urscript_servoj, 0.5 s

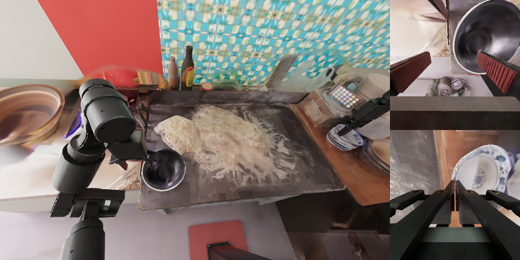R joints -66 35 115 -89 59 134 13, 495 -544 141, -6 -11 -99, 1 -99 11, 2. L joints 45 61 -92 -112 -66 142 -61, 371 470 137, -2 1 -100, 0 -100 -1, 86. Camera 163 332 691, 55 -14 -82, -10 -99 10
servoj([-1.1602, 0.6113, 2.0024, -1.5507, 1.0229, 2.3378, 0.2203]) # right
rq_move(250) # right
servoj([0.7774, 1.0622, -1.6072, -1.9484, -1.1554, 2.4743, -1.0562]) # left
rq_move(0) # left

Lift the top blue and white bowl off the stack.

servoj([-1.2405, 0.5385, 2.2871, -1.2889, 1.2465, 2.3749, 0.0849]) # right
rq_move(255) # right
servoj([0.7905, 0.9963, -1.5660, -1.9438, -1.2134, 2.4050, -1.0749]) # left
